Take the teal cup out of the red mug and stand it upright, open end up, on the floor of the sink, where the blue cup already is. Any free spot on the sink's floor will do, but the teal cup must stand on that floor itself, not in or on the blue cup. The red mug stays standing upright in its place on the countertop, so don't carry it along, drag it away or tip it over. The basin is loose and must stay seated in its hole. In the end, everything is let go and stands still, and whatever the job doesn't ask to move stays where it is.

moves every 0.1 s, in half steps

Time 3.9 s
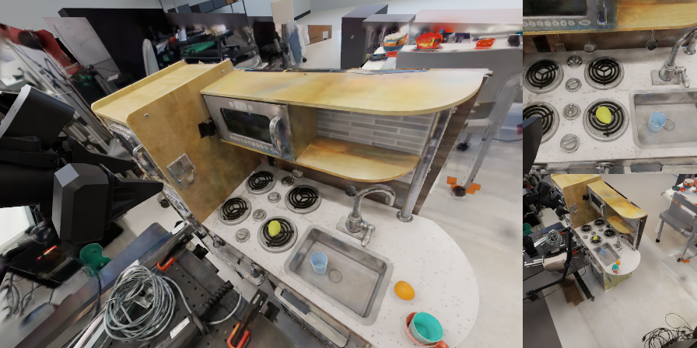C542 R453539302547565559577501437086

R506502502
R521506507499504502500
R544514515497508501500
R568520519497512501500
R588530521497514503500
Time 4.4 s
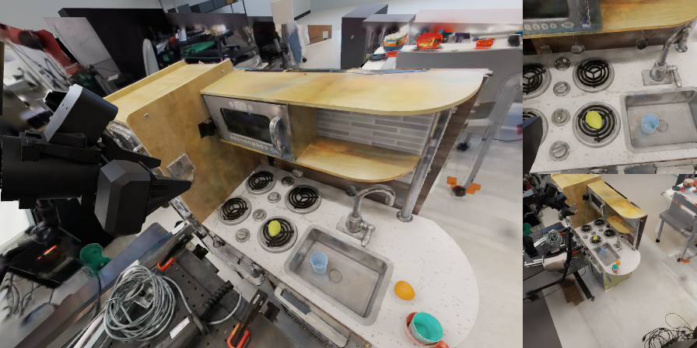C542 R463543305550567555573501432086

R607542520497516503500
R623558517494520504500
R637570508494522504500
R644586498496522507500
R651604484494524506500
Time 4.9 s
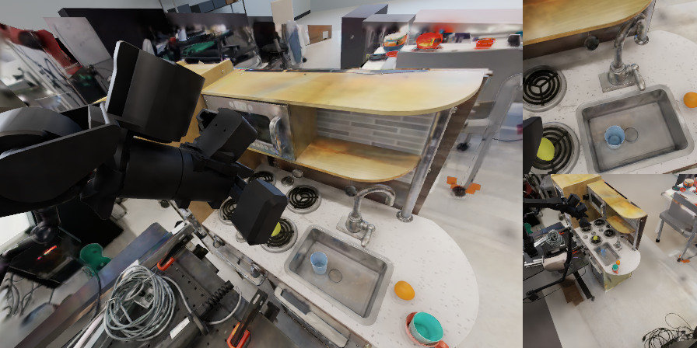C542 R496562307555572542559501420086

R650616469494524504500
R644628454496524505500
R636638441496524507500
R621642431496524507500
R604642423496522507500
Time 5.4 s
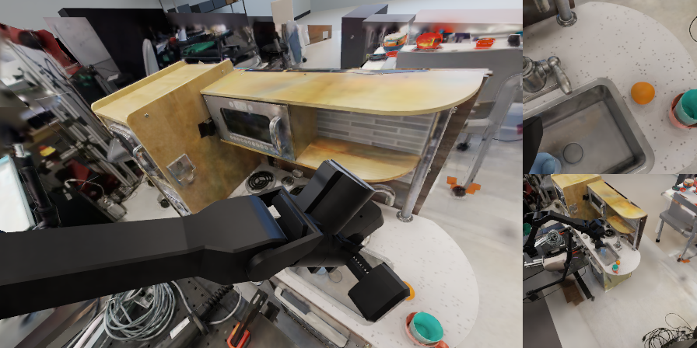C542 R529597293558577527541501409086

R586638421497520508500
R571626423498520506500
R552614429499516504500
R538592443499512502500
R524568453497510501500
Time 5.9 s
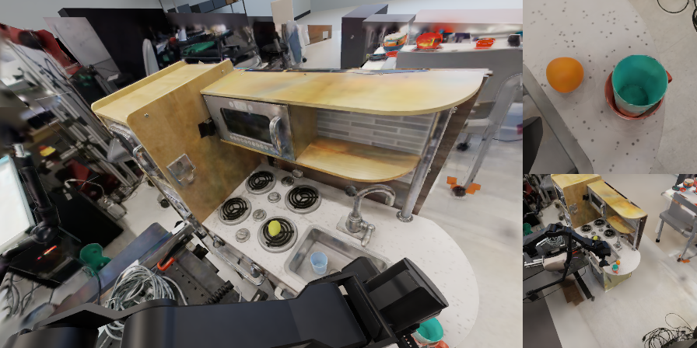C542 R542624276557580517528500404086

R515538475
R504514493
hold
hold
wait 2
R510506501501500498495
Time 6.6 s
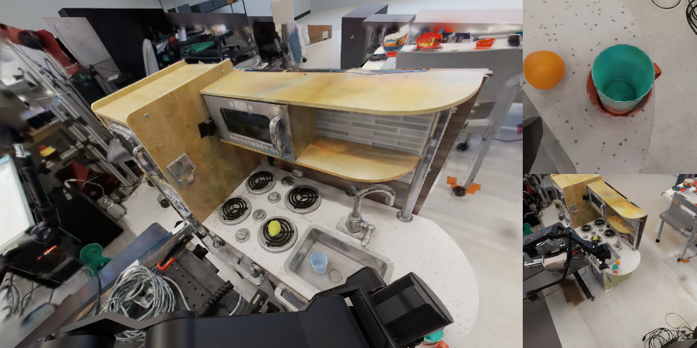C542 R543629273558580515526500403086

R520514503501500496495
R524518504502500494500
R524518504503500492500
R524518504503500492500
R525518502503502492500
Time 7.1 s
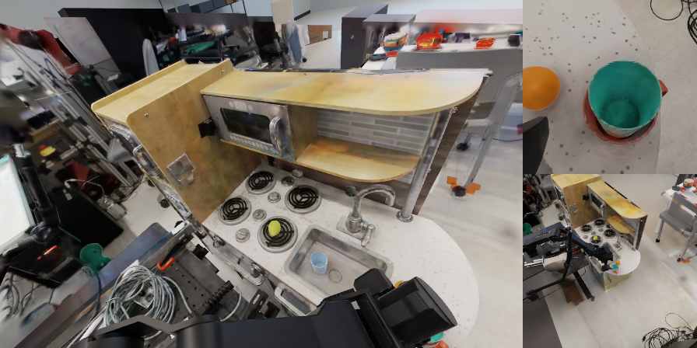C542 R549634274562577517526500403079

R525518502503502492500
R524518504503500492500
R516512503
R516512503501500498495
R517518506500500500495
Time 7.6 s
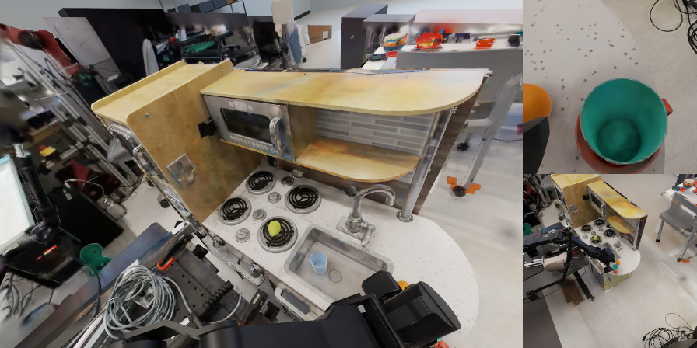C542 R554638275565574517526500403075

R520522505500500500490
R520522505500500500495
R516516503500500500494
R511512504
R506506500500500500495
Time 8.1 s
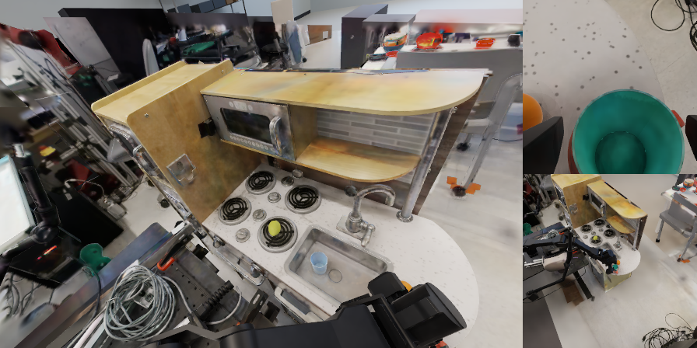C542 R557642276565574517526500403064

R504500501500500500495
R500500500498500499495
R502498501501500498490
R500500500500500500490
R500498500500500500490
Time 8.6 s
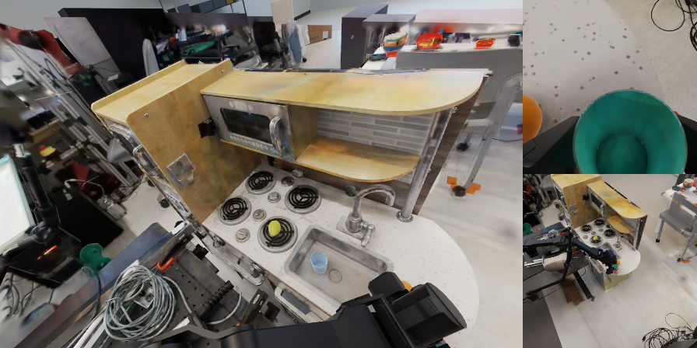C542 R557643276565574517526500403046

R500500500500500500490
R500502500500500500495
R501498503500500500490
R501500498500502500495
R500500500500500500495
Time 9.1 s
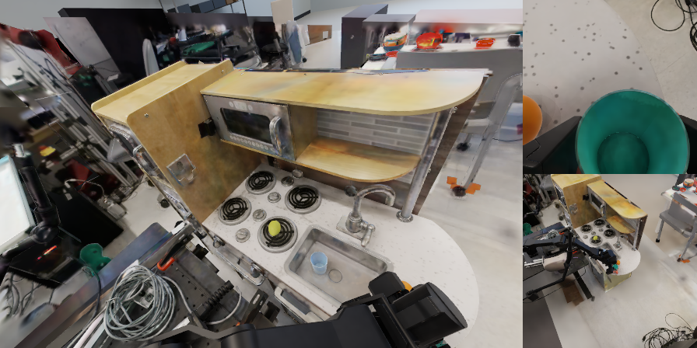C542 R557643276565574517526500403044

R498492499500500500495
R498478499500500500505
R498472499
R498472499
R498472499
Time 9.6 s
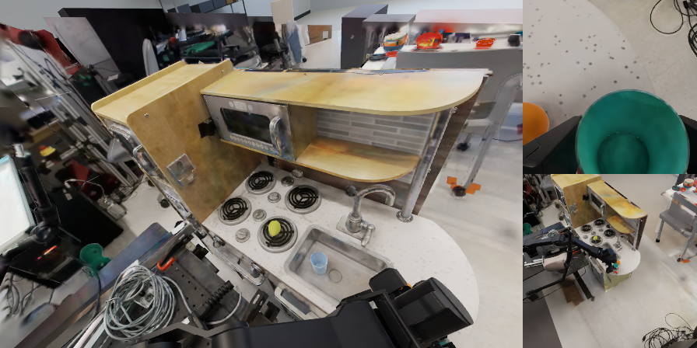C542 R557638276565574517526500403044

R498470499
R500472500
R500470500
R498470499
R498480499
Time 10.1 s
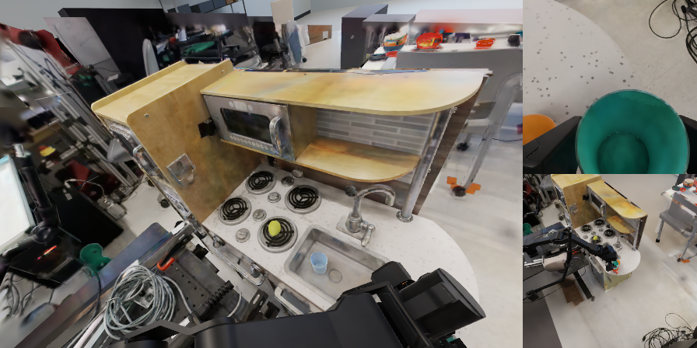C542 R557630276565574517526500403044

R500494500
hold
hold
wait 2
R479500550500492500500
R426502655500474500500
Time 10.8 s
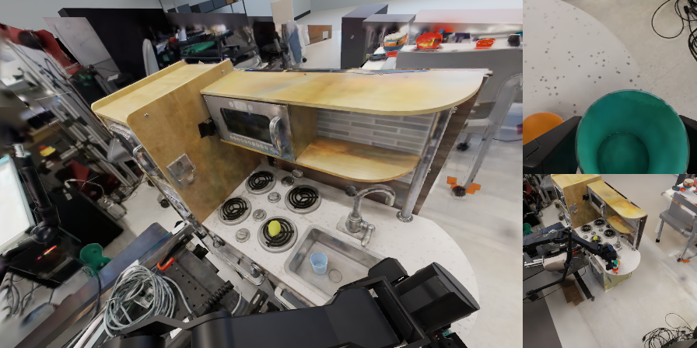C542 R554629282564574519529500404044

R374502734500458500500
R379498700500462500500
R438500589500482500500
R492498510
R505500491
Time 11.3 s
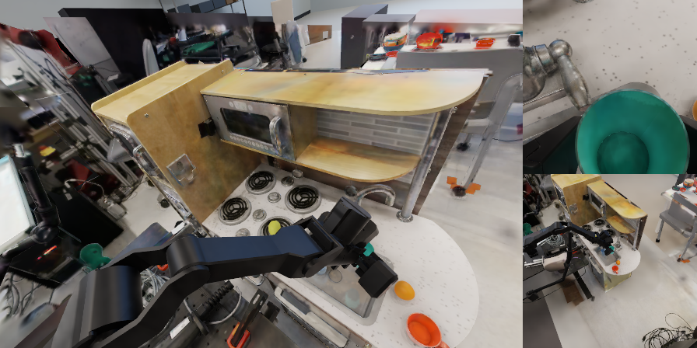C542 R537629312559574532548500412044

hold
hold
hold
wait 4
R500512500
R500524500
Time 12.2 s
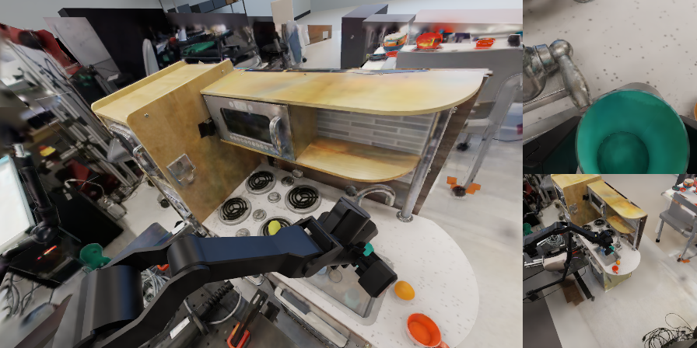C542 R537630312559574532548500412044

R499530502
R500530500
R501528503
R501528503
R500520500
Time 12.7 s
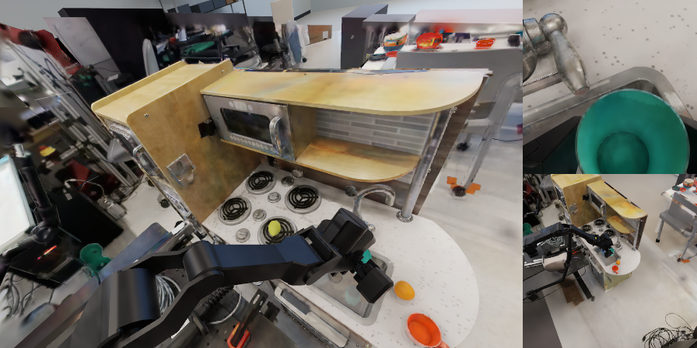C542 R536638312559574532548500412044

R500520500
R500526500
R502530501
R501528504
R502526501
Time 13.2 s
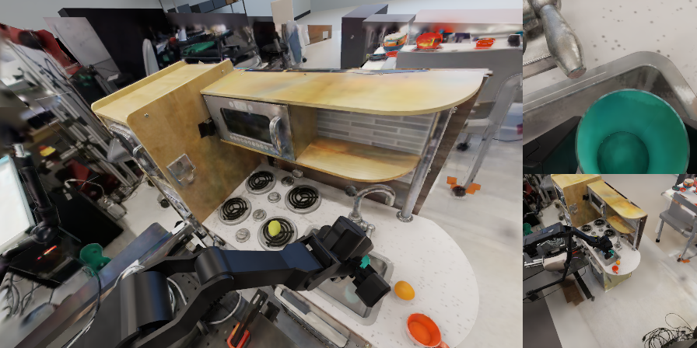C542 R536645312559574532548500412044

R500530500
R500522500
R500522500
R501524503
R501528503
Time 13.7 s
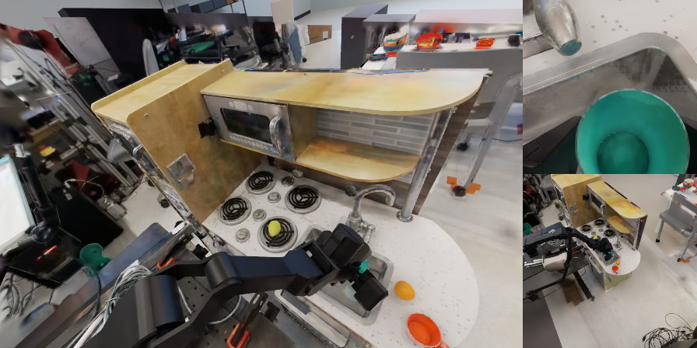C542 R536651312559574532548500412044

R500530500
R500528500
R499528502
R502518501
R502516501
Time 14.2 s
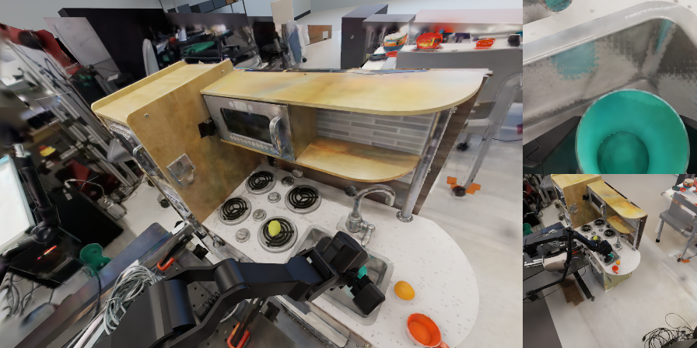C542 R536657312559574532548500412044

R502518501
R501514503
R500510500
R500502500500500500520
R500500500500500500520
